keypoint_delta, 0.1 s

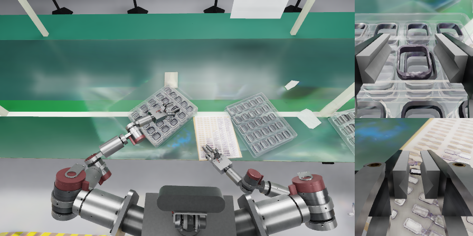R 154 1183 457, -47 42 77, 85 1 52, 12. L -38 1109 718, 67 40 62, 68 0 -73, 48. Camera 1209, -2 87 50, 100 2 0

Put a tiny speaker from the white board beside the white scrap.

R498499501493502494514502506 L500500500503500497497500503
